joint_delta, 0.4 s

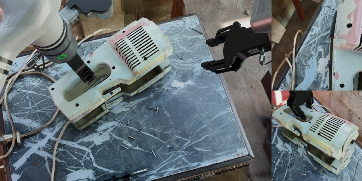R joints 37 69 -73 -85 -89 -98 148, 403 -204 152, 31 53 -79, 87 -49 1, 45. L joints -98 -89 113 35 103 96 -156, 456 40 103, 13 -13 -98, -88 -46 -6, 33. Camera 119 21 790, 36 -10 -93, -26 -96 0

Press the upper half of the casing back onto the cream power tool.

R500500500500500500500501 L523484510522510481491482
